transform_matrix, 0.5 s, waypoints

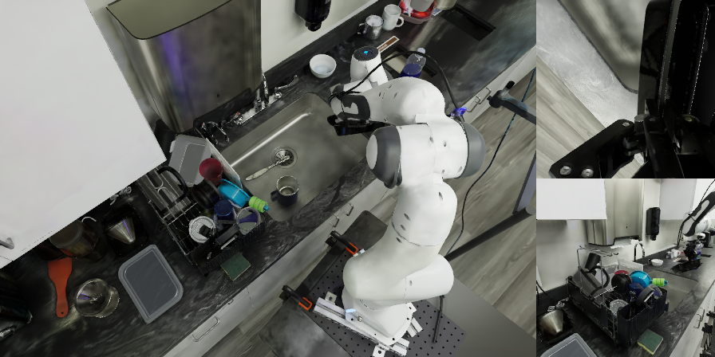R 377 -468 159, -15 -14 -98, 75 -66 -2, 9. Camera 98 344 1251, 31 -33 -89, -74 -67 -1
matrix: 0.642 0.752 -0.147 0.377 0.739 -0.659 -0.140 -0.468 -0.202 -0.019 -0.979 0.159; gripper: 0.009

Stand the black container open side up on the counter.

matrix: 0.934 0.344 0.093 0.326 0.344 -0.802 -0.488 -0.556 -0.093 0.488 -0.868 0.111; gripper: 0.000
